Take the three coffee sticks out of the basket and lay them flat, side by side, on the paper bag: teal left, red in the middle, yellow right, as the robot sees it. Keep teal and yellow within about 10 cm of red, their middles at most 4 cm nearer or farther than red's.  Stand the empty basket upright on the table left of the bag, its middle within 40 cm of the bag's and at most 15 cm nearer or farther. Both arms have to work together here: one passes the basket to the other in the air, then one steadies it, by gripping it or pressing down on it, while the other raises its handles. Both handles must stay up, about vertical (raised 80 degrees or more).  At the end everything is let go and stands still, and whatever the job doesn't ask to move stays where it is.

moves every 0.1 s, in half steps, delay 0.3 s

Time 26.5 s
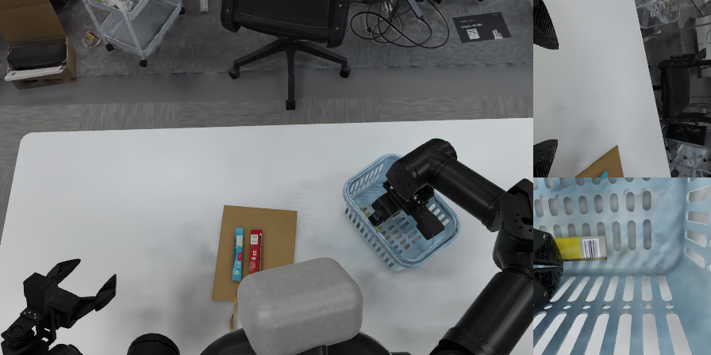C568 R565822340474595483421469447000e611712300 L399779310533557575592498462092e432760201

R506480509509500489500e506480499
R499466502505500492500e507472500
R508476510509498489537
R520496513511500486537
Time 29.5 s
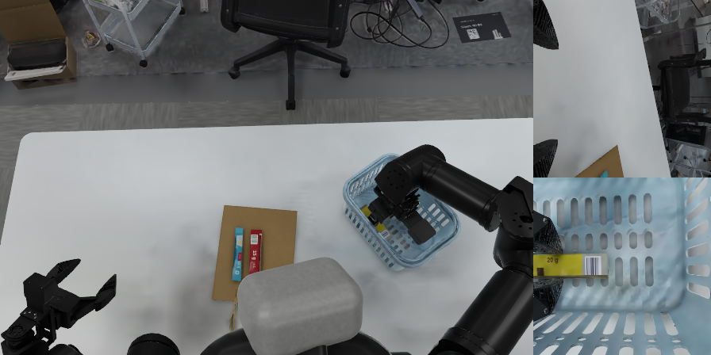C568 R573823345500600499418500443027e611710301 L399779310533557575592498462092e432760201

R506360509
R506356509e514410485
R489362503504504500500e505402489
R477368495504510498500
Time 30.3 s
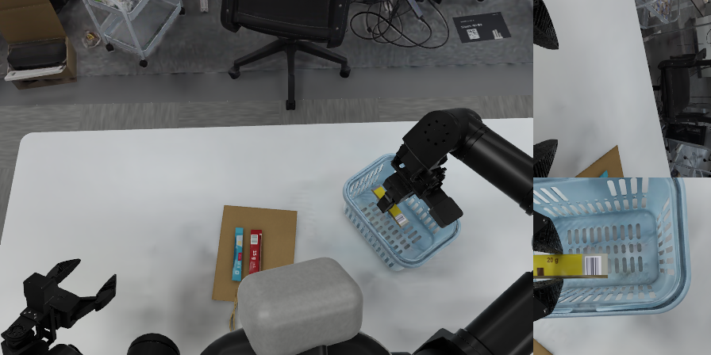C568 R569778343499600500413499450027e614685297 L399779310533557575592498462092e432760201

R369532453498532499500
R371550454498528499500
R379572455497522498500
R384584455497518501500
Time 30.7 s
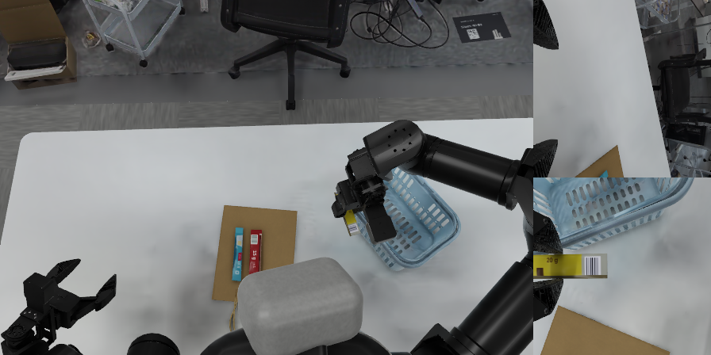C568 R542779337500600501403500476027e606680303 L399779310533557575592498462092e432760201

R388594456497518501500
R388596456497518501500
R406598465497514501500
R428598471497510501500
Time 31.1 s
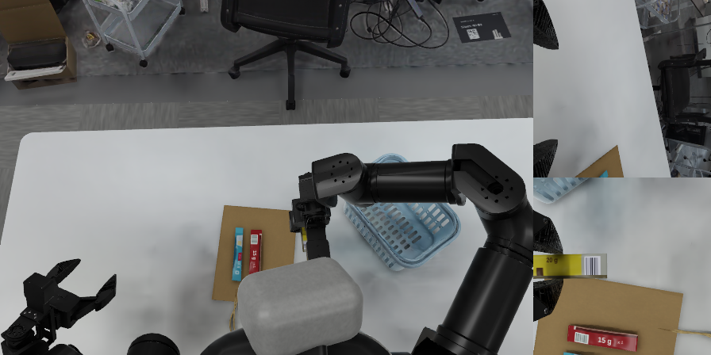C568 R518794331500600501400500495027e590687312 L399779310533557575592498462092e432760201

R465582485
R490566489e488562497
R502534501e503540495
R499512494
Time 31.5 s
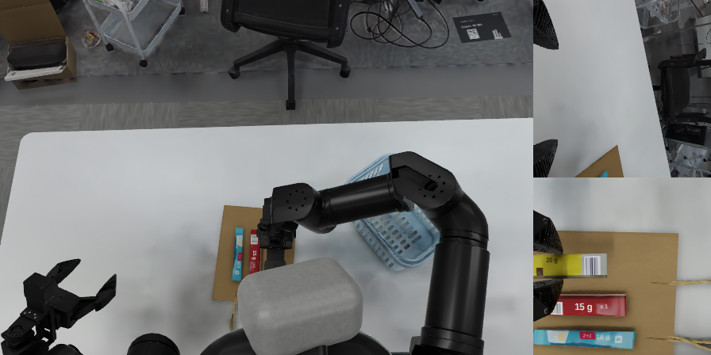C568 R501813325500600500400500504027e574700317 L399779310533557575592498462092e432760201

R496496502
hold
hold
hold
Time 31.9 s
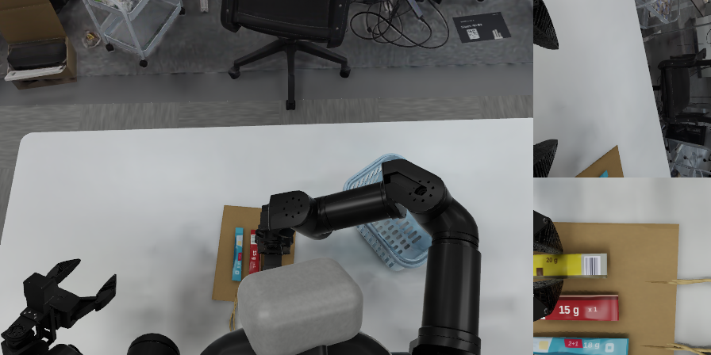C568 R500819324500600500400500504027e573708317 L399779310533557575592498462092e432760201

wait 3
R501512498
R501524498
R500522496500502500521
R500512496500502500521e508526495
R499506497500500500517e508522495
R497504493497500501507
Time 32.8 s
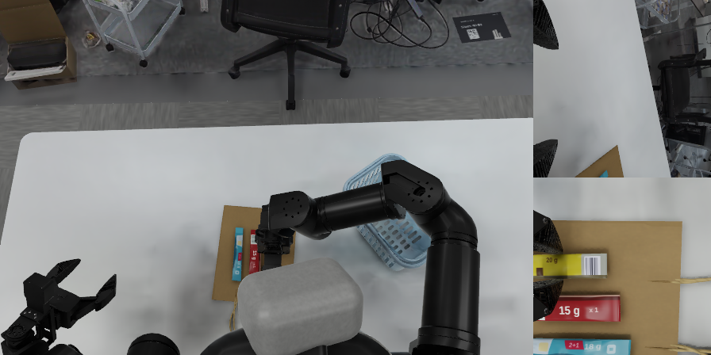C568 R500821325500600500400500505029e573709317 L399779310533557575592498462092e432760201

hold
hold
hold
hold
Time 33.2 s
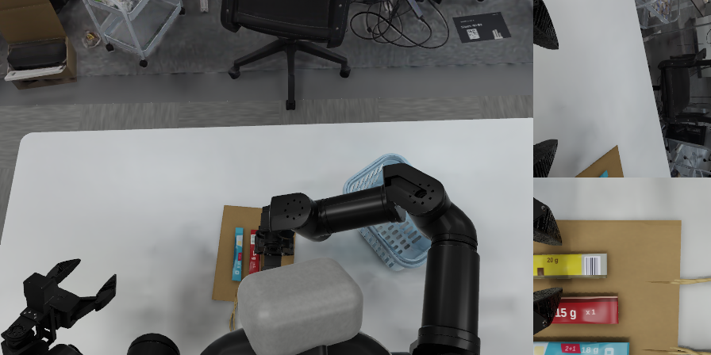C568 R500822324500600500400500506047e574711316 L399779310533557575592498462092e432760201

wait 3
R500474500
R500446500
R518414513502498501500
R538398522502494501500
R567396533503492502500e583440484
R585400537503490502500e592442473
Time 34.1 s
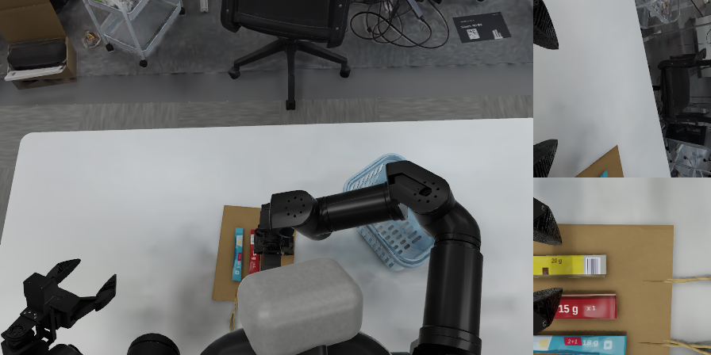C568 R501816323501600499400501505047e576708316 L399779310533557575592498462092e432760201

R596406539502490501500
R594404542503490499500
R602416545503488499500
R609428545503484502500
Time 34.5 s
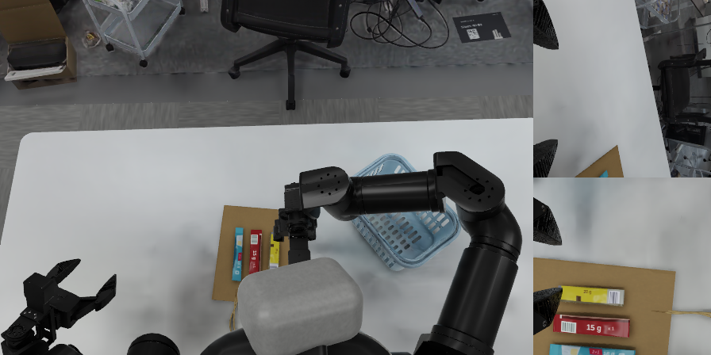C568 R515796328500600499400500497047e591696312 L399779310533557575592498462092e432760201

R622452550503482502500
R628472552503480499500
R631488551501480498500
R629496550500478500500
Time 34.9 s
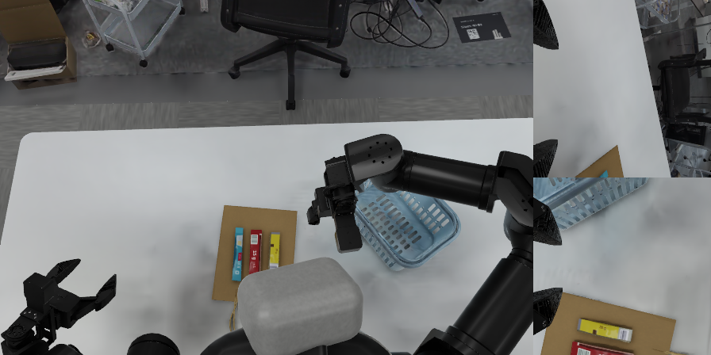C568 R536781335500600499401500484047e606688304 L399779310533557575592498462092e432760201

R632498550502478501500
R629498550502478501500
R627498549500478500500
R624498547501478503500
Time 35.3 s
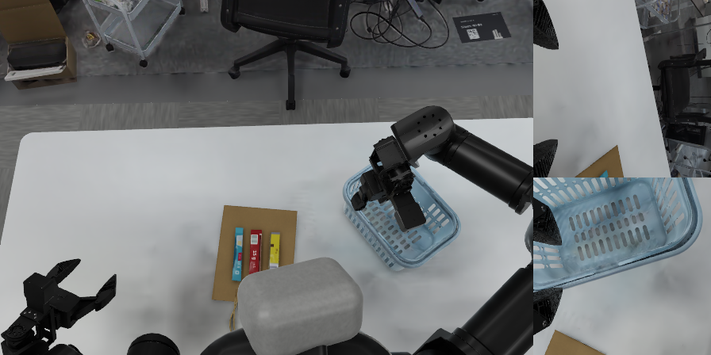C568 R563778344500600500406500466047e613688299 L399779310533557575592498462092e432760201

R608500542501480503500
R617498540502474501500e520464475
R597510533501480498500e516470479
R577524520499484497500e511480486
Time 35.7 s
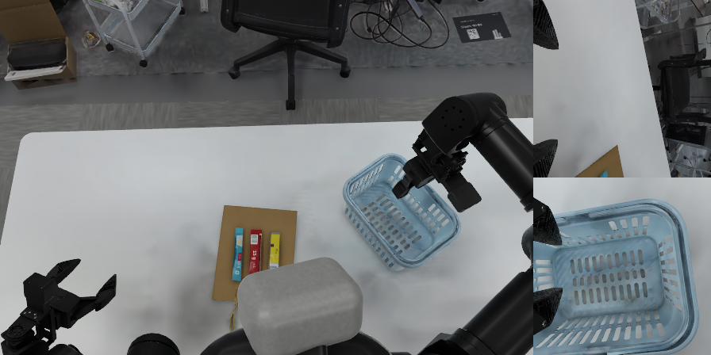C568 R586779353500600500412500452047e615691298 L399779310533557575592498462092e432760201

R546520505497490498500
R518510495
hold
hold
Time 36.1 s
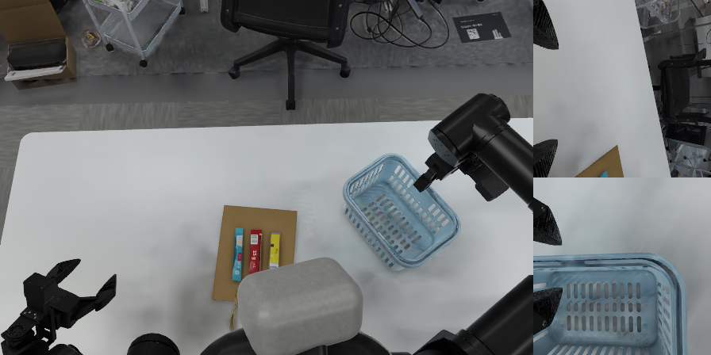C568 R599782358500600500418500443047e617688295 L399779310533557575592498462092e432760201

hold
R502528501
R502556501
R501568494
R503562495
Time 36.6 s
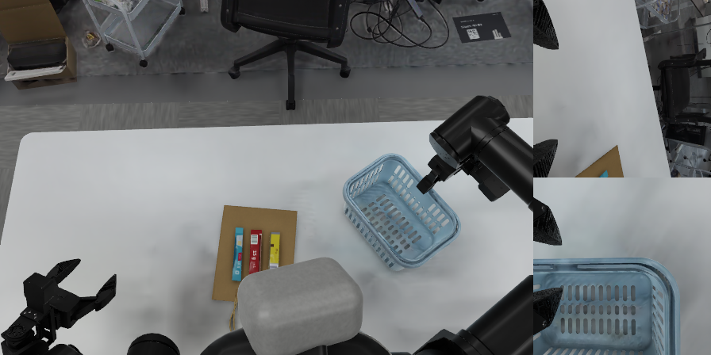C568 R600784358500600500418500442047e617688295 L399779310533557575592498462092e432760201

R503536495e495502504
R503514495e497490501
R504498500
hold
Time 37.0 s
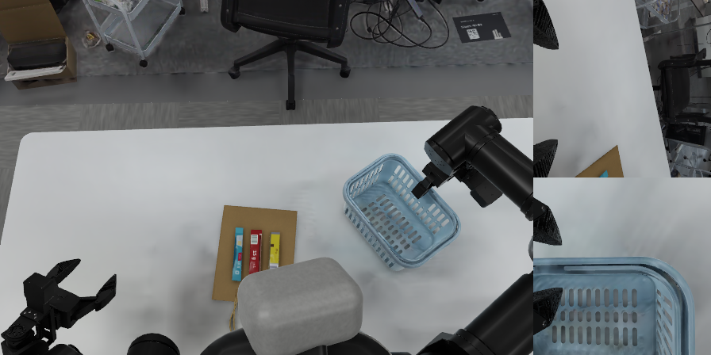C568 R600795358499600500418499442047e617693296 L399779310533557575592498462092e432760201

hold
hold
R502500501501500498460
R502500501501500498460
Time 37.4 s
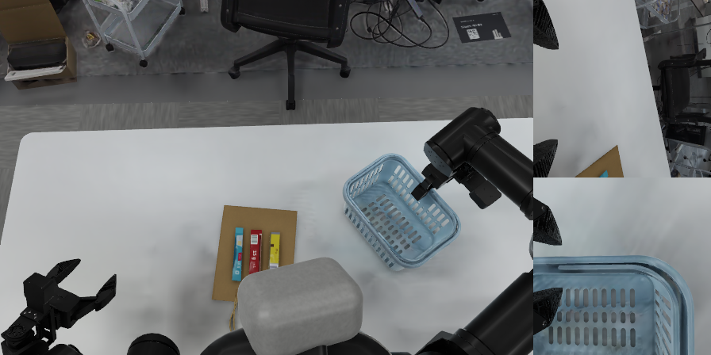C568 R600796358500600499418500442047e616692297 L399779310533557575592498462092e432760201

R498500499500500500462
R498500499500500500481
R501502498500500500484
R501502498500500500484
